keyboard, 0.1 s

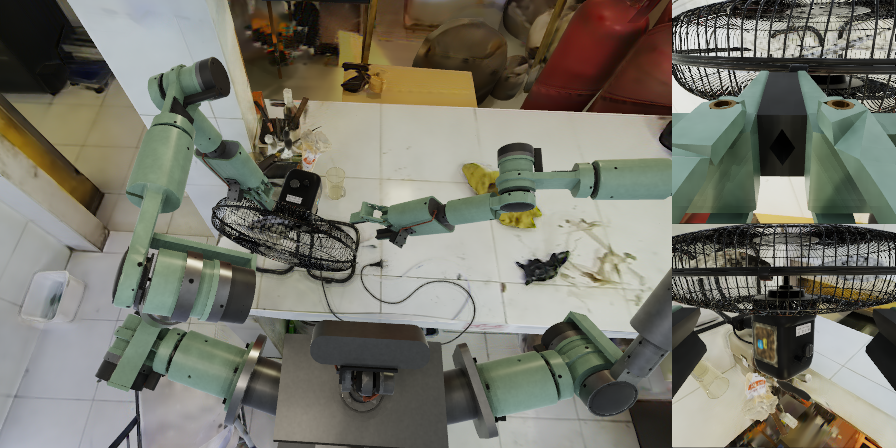R 64 764 405, -70 68 22, -69 -72 7, 75. L -156 733 451, 30 95 1, -90 28 33, 0. Camera 1235, 0 88 48, 100 0 0

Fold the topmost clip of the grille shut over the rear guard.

L> w1
